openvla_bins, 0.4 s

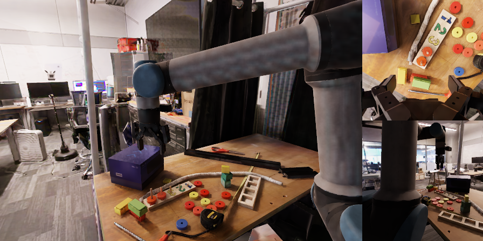R -105 106 647, 3 97 24, 89 9 -44, 85. Camera 471, -3 -97 -24

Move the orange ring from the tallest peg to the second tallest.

124 199 140 130 195 146 255
